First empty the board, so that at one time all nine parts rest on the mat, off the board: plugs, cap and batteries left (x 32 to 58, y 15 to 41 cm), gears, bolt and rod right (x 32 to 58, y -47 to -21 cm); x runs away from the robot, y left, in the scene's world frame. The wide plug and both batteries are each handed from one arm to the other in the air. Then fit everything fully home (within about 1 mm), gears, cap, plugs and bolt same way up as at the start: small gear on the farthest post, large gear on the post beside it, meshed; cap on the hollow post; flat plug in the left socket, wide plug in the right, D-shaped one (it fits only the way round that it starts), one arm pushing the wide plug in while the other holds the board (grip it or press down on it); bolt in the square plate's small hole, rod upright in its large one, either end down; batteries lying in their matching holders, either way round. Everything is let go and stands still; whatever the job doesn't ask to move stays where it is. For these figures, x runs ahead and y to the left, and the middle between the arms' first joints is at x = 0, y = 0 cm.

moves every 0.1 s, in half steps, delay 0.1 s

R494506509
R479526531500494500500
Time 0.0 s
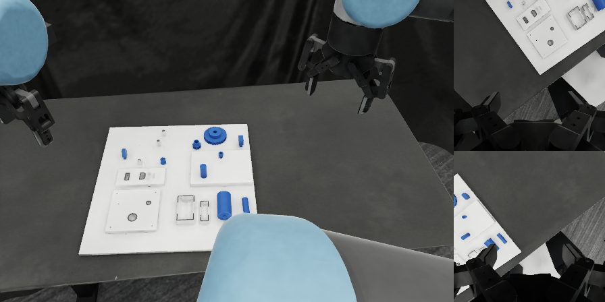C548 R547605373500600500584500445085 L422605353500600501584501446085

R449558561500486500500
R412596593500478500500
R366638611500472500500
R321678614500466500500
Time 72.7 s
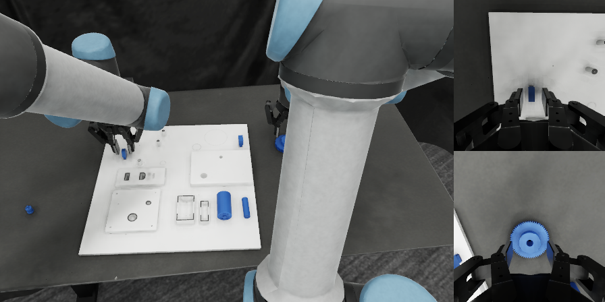C548 R540672421500600500598500479045 L435675409501600500600499507027

L499504496
L498502498
hold
hold
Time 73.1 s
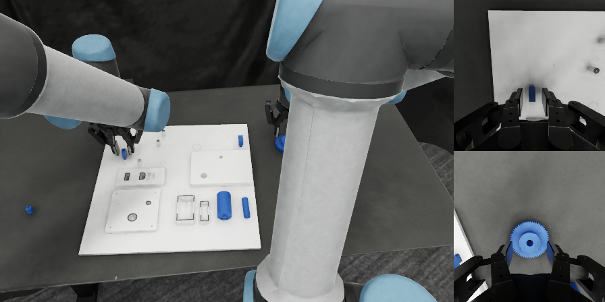C548 R540672421500600500598500479045 L435675409501600500600499507027

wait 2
L500500500500500500485
L500500500500500500485
L500500500500500500473
L500500500500500500474
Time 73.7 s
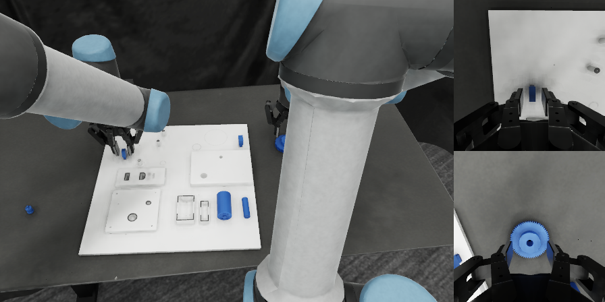C548 R540672421500600500598500479045 L435675409501600500600499507019

L500500500500500500487
L500500500500500500489
L500500500500500500491
L500500500500500500491
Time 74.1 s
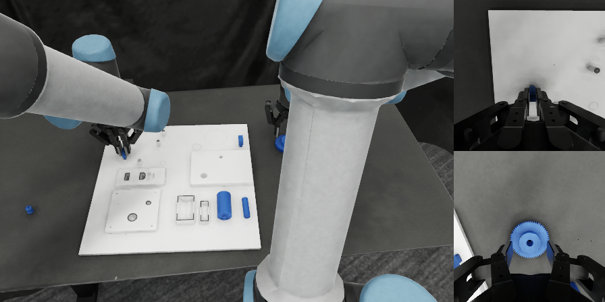C548 R540672421500600500598500479045 L435675409501600500600499507009

L500500500500500500491
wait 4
L500488500
L500476500
L500464500
L500454502
L501456504
L501464504
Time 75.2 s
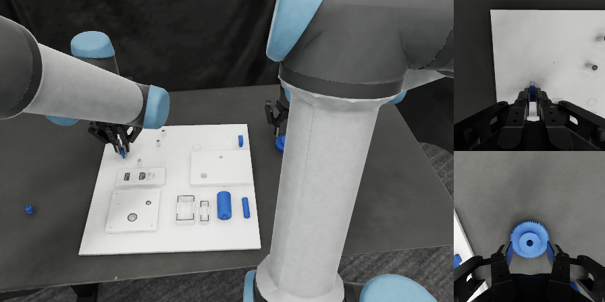C548 R540672421500600500598500479045 L435673408500600499600500507009

L501474504
L501482504
L501486506
L501488506
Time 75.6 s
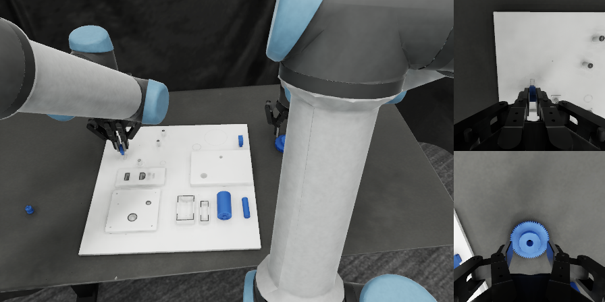C548 R540672421500600500598500479045 L435670408500600499600500507009

L501490506
L501492504
L500496502
hold
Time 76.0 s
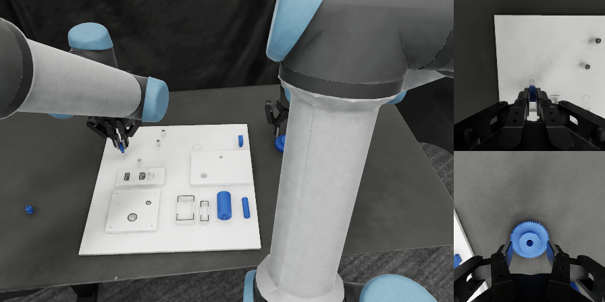C548 R540672421500600500598500479045 L435669409500600500600500507009

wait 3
L489504494498502500491
L460506483498506500491
L419512464500514500491
L374518439500522500491
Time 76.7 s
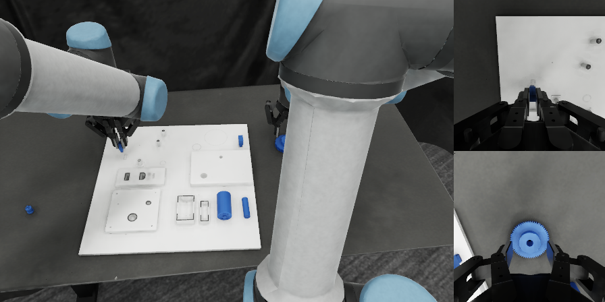C548 R540672421500600500598500479045 L434669408501600500600499506009

L338522414500528500491
L317524393500534500491
L312526377500536500491
L325526371500536500491
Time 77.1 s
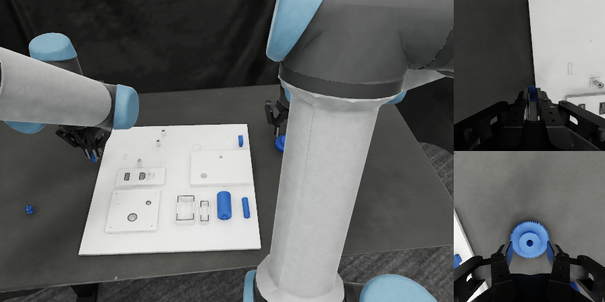C548 R540672421500600500598500479045 L416671400501600500600499495009

L350524378500532500491
L387518400500524500491
L426514431498516500491
L459508457498508500491
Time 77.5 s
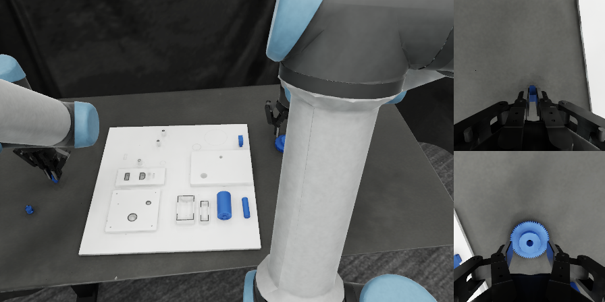C548 R540672421500600500598500479045 L397673386500600501598500481009

L480506474
L490504486
L495504491
L499504494
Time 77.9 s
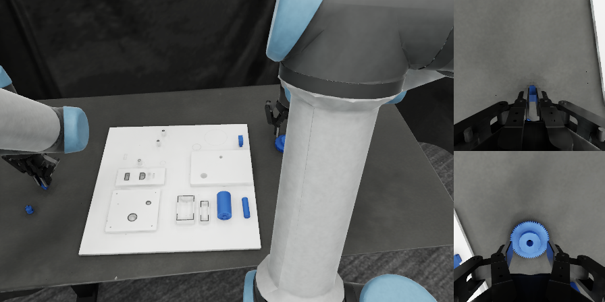C548 R540672421500600500598500479045 L394674383500600500598500479009

L499504494
L501502496
hold
hold
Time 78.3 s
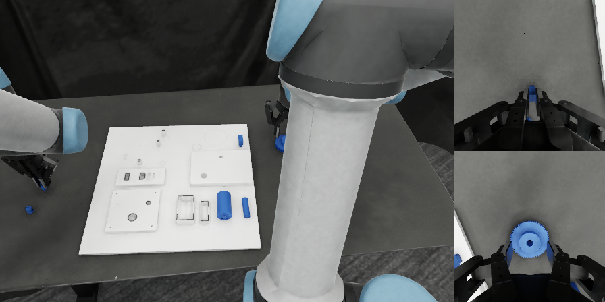C548 R540672421500600500598500479045 L393674382501600500598499479009

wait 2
L500506500
L500512500
L500516500
L500518500
L500518500
L500516500
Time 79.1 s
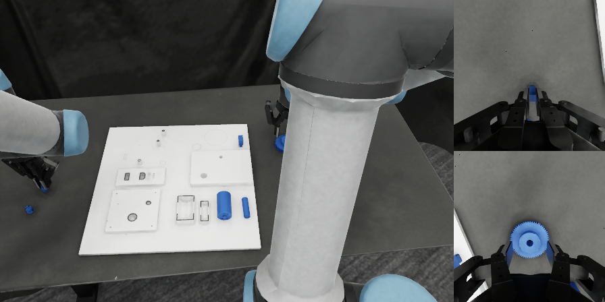C548 R540672421500600500598500479045 L393675382501600500598499479009

L500512500
L500510500
L500508500
L500508500
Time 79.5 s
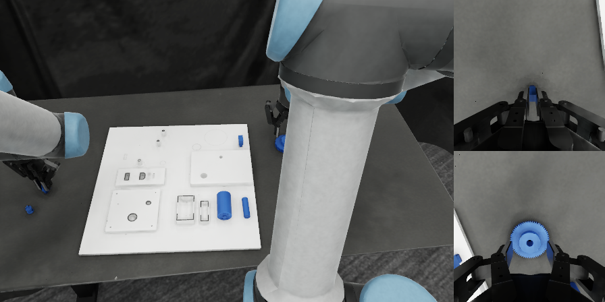C548 R540672421500600500598500479045 L393676382501600500598499479009

L500506500
hold
L500502500500500500515
L500502500500500500515
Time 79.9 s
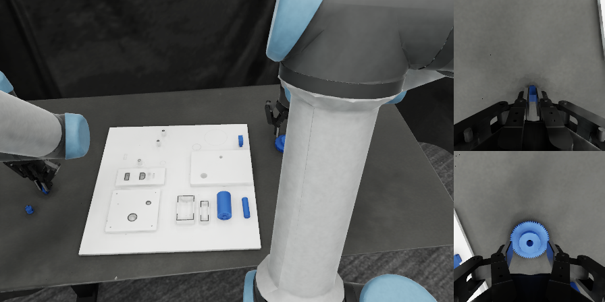C548 R540672421500600500598500479045 L393677382501600500598499479009

L500502500500500500515
L500502500500500500515
L500500500500500500505
hold
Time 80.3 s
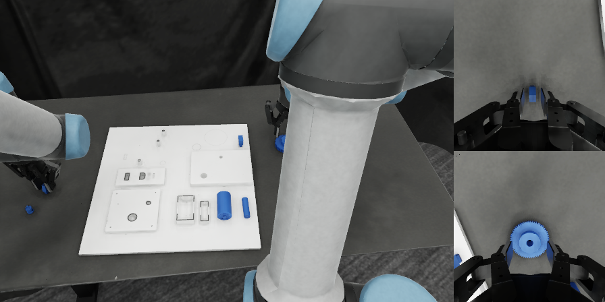C548 R540672421500600500598500479045 L393677382501600500598499479024

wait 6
L500486500
L500474500
L500464500
L500456502
L499462504
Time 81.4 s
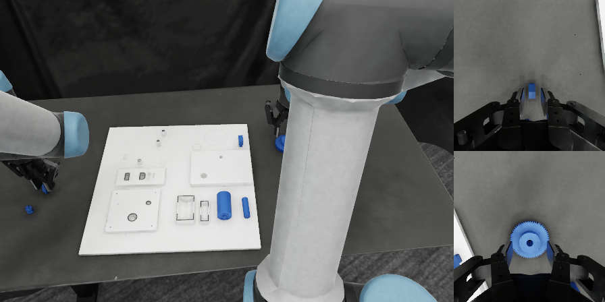C548 R540672421500600500598500479045 L393675382501600500598499479024

L499472504
L499480506
L499488506
L501492506
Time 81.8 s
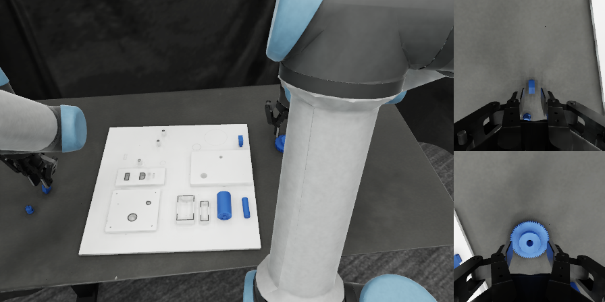C548 R540672421500600500598500479045 L393672381501600499598499479024

L499494506
L499494506
L499496504
hold
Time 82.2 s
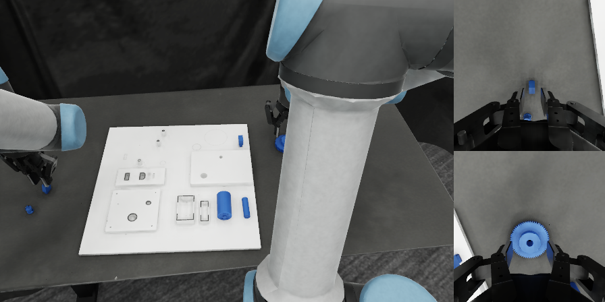C548 R540672421500600500598500479045 L393672382501600500598499479024

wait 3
R496500501498500502500
R483500507492496501500
R464498512485490504500
R440496518475484504500
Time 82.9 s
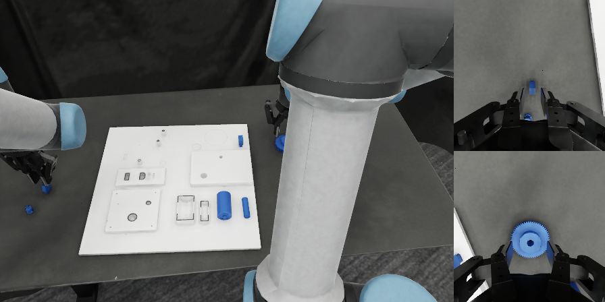C548 R540672421500600499598500479045 L393671382501600500598499479024

R417492521467478505500
R399486520459474505500
R384480515455470505500
R377474508451470504500
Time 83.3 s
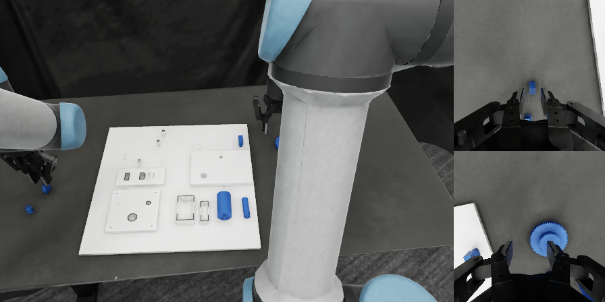C548 R531671423499599487599500487045 L393671382501600500598499479024

R378470502453470502500
R385468495455472503500
R402470492461476502500
R425476489471482501500
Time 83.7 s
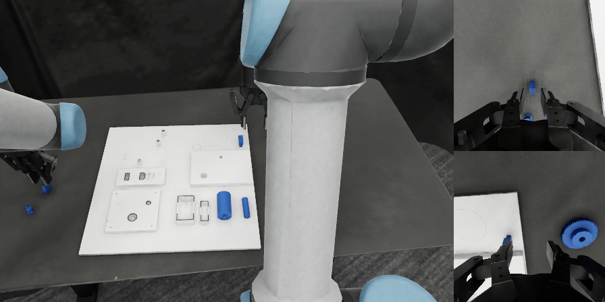C548 R517668424500595468600500499045 L393671382501600500598499479024

R451484492480488501500
R470492495488492500500
R484496497494496501500
R492500499
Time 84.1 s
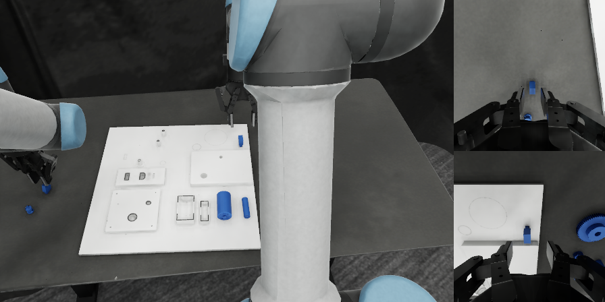C548 R510665423502591459600500505045 L393671382501600500598499479024

R496502499
hold
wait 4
R500522500
R500566500
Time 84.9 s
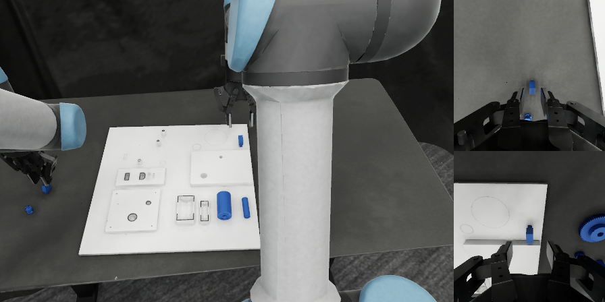C548 R509665423502591458600501506045 L393671382501600500598499479024

R500588500
R500578498
R500556498
R500532498
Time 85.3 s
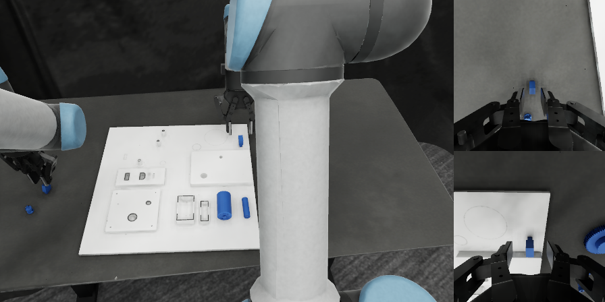C548 R509673423502591458600501506045 L393671382501600500598499479024

R500516498
R500508498
R500506498
hold
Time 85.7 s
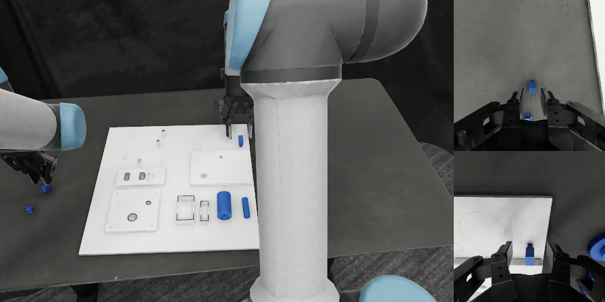C548 R509676423502591458600501506045 L393671382501600500598499479024

hold
hold
hold
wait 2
R500498500500500498468
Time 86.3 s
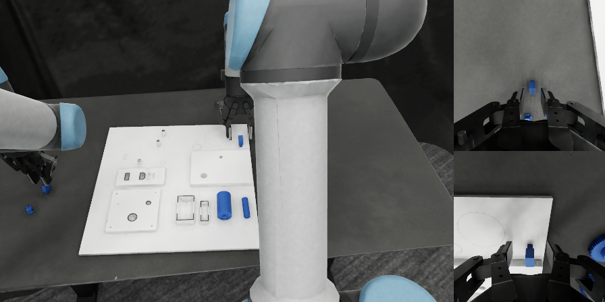C548 R509677423502591458600501506045 L393671382501600500598499479024

R500500500500500498468
R500500500500500500460
R500500500500500500460
R500500500500500500463
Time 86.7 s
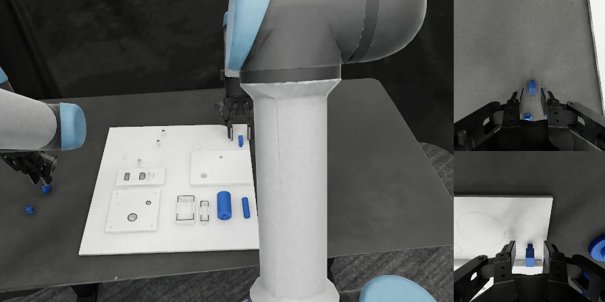C548 R509677423502591458600500506030 L393671382501600500598499479024

R500500500500500500477
R500500500500500500489
R500500500500500500489
R500500500500500500489
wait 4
R500488500
R500476500
R500468500
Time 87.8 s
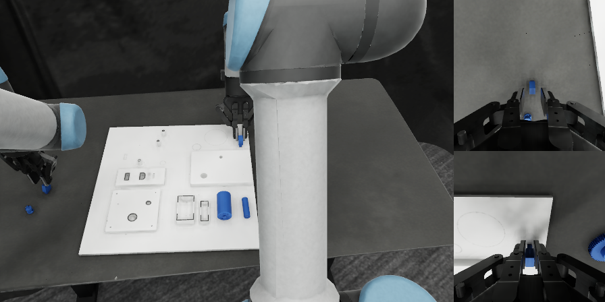C548 R509677423502591458600500506011 L393671382501600500598499479024

R500470502
R500476502
R500484502
R499488504
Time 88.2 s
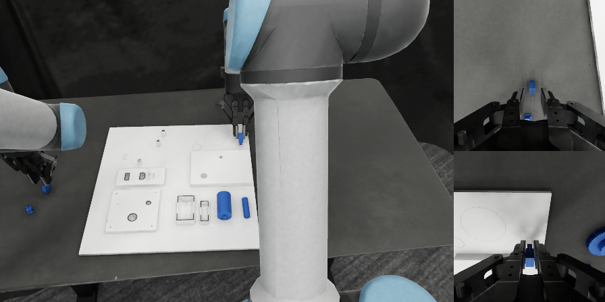C548 R509674423502590457600500506011 L393671382501600500598499479024

R499490504
R499492504
R500492502
R500494502
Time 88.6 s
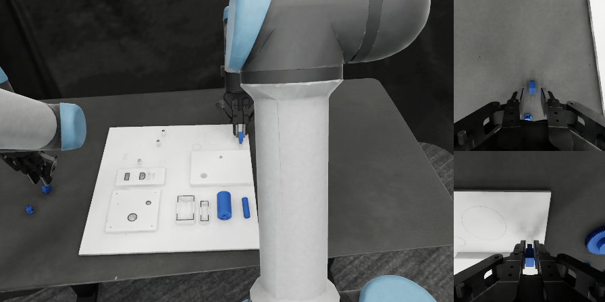C548 R509673423502591458600500506011 L393671382501600500598499479024

hold
hold
hold
hold
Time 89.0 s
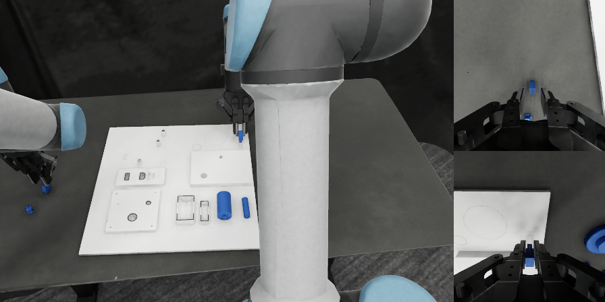C548 R509672423502591458600500506011 L393671382501600500598499479024

hold
L517494507504504501500
L561480522512510498500
L627460541525520496500
L698434553540532492500
L759414551551540486500
L719426536543534487500
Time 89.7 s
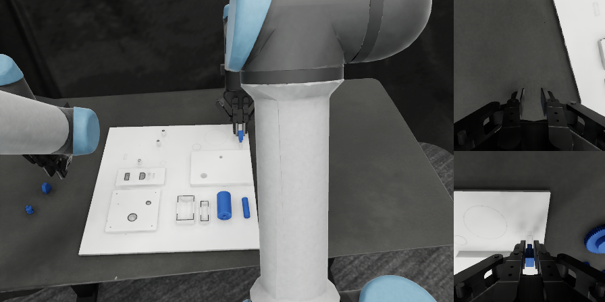C548 R509672423502591458600500506011 L406668386502600509596500472024

L740418518544538481500
L740414497542538479500
L734414482540538476500
L695426476534532477500
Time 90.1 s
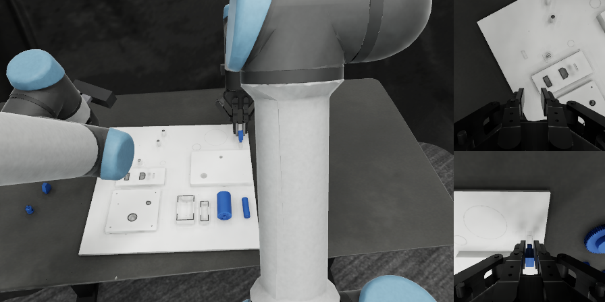C548 R509672423502591458600500506011 L435658390511596526590501457024

L635448478523524484500
L582468483514514488500
L544482489507508493500
L521490493505504497500
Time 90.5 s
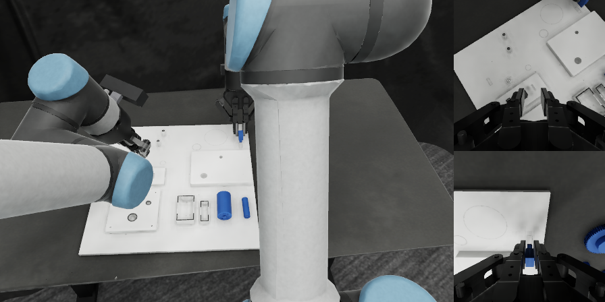C548 R509672423502591458600500506011 L453651387522591535585500448024

L511494496
L507496497
L504496499
hold
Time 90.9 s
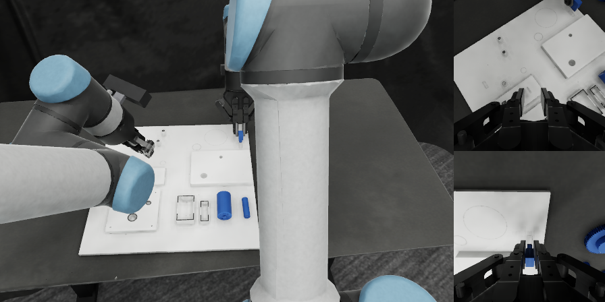C548 R509672423502591458600500506011 L456650387523591535584499446024

hold
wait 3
R494500497500502500490
R473494489502510500490
R445488479504520499490
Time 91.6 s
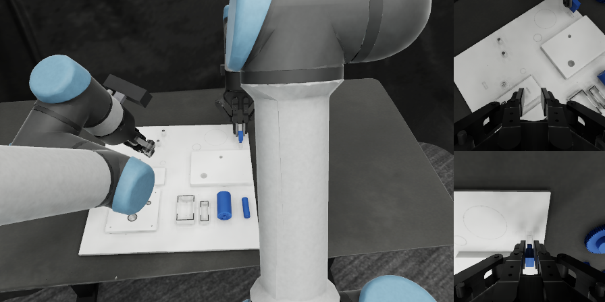C548 R509673423502591458600500505011 L456650387523590536584500446024

R411476465506532499490
R379466449506544499490
R353456435506554499490
R335448420506560501490
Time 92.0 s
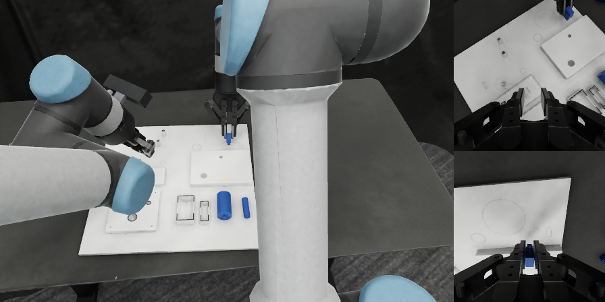C548 R499671419498591459600500494011 L456650387523590536584500446024

R327442408504564501490
R328440400502564502490
R337440398497560504490
R354442403495554503490
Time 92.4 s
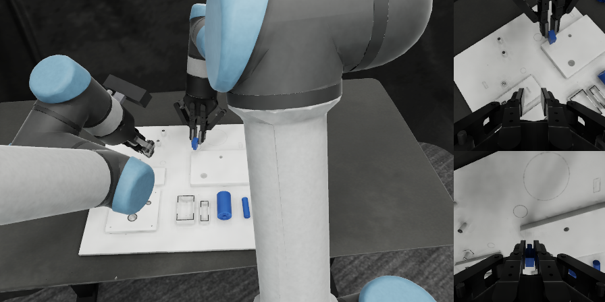C548 R479665409488592463595500468011 L456650387523591536584500446024

R380450415495546505490
R412460435495534503490
R442472458497522504490
R467480476498514502490
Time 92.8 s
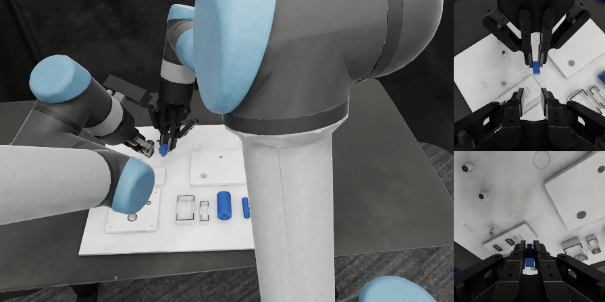C548 R464660398479591464587500450011 L456650387523591536584500446024

R484486487500506502490
R491490494
R496492497
R498492500
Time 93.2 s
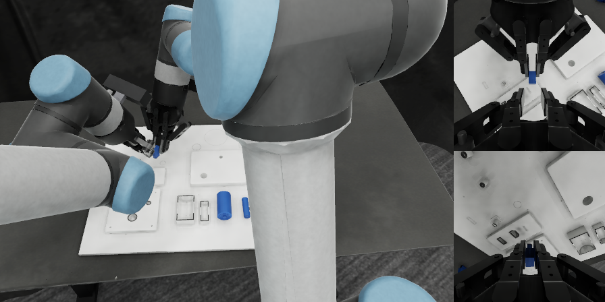C548 R461659396477591464584500446011 L456650387523590536584500446024

R498494500
R500496500
hold
hold
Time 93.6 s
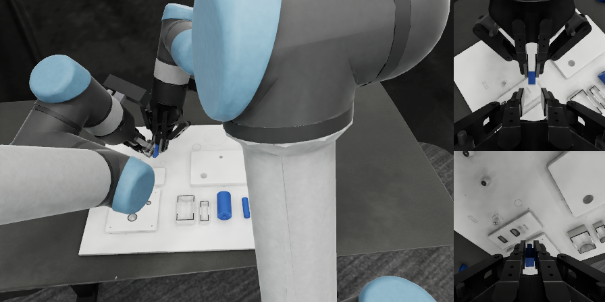C548 R461658396477591465584501446011 L456650387523590536584500446024

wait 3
L503516507
L511546518
L514560525
L513554520
L510540514
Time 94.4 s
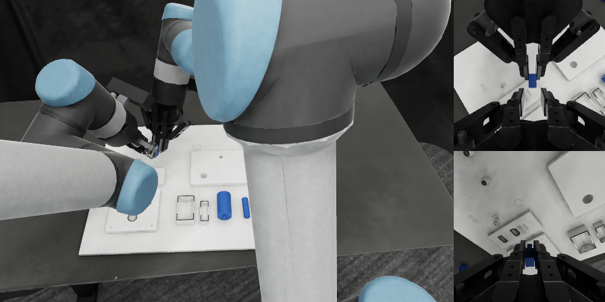C548 R461658396477591465584501447011 L457654389523590536584500446024

L505524507
L504514503
L502508500
L500504498
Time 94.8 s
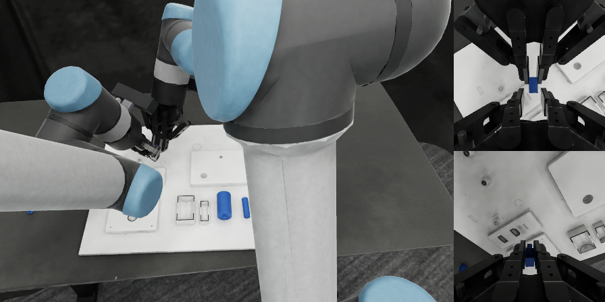C548 R461658396477591465585501447011 L457657390523590536584500446024

hold
hold
hold
L498500498500500502476
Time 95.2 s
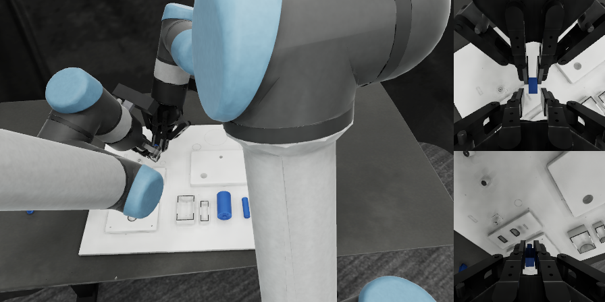C548 R461658396477591465585501447011 L458658390523590536584500446024

L500498498500500502476
L500498498500500500476
hold
L500498500500500500490
